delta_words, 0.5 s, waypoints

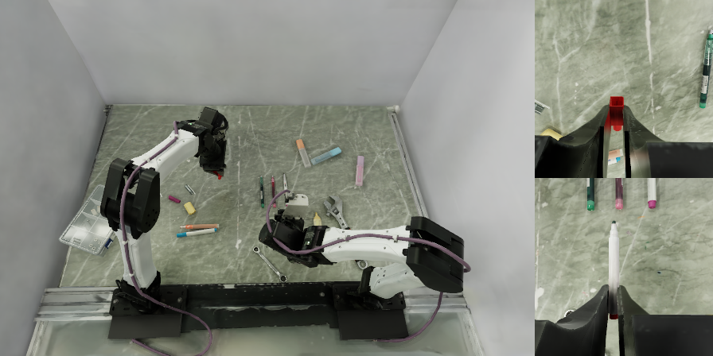R 71 888 371, -13 61 78, 99 15 4, 8. L -121 878 557, 19 93 32, 98 -16 -11, 11. Camera 968, 3 85 52, 100 -3 0

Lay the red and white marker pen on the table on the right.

R right 30 down 34 away 1 tipaway 2 tipright 8 close 8 L left 31 down 46 near 11 tipnear 4 cw 1 tipleft 10 close 11
